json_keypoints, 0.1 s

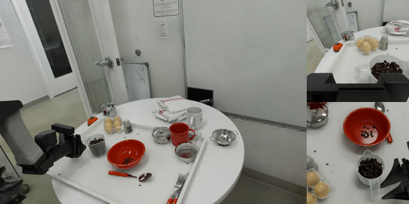R 507 202 53, 92 27 -28, 24 -96 -13, 32. Camera 147 -520 587, 72 54 -44, 54 -83 -13
{"arm": {"points": [396.1, 169.8, 87.0, 500.3, 227.0, 56.1, 512.8, 177.3, 49.5]}}

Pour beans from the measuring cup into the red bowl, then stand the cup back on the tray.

{"arm": {"points": [369.0, 163.5, 150.2, 463.0, 238.9, 105.8, 486.6, 150.4, 100.3]}}
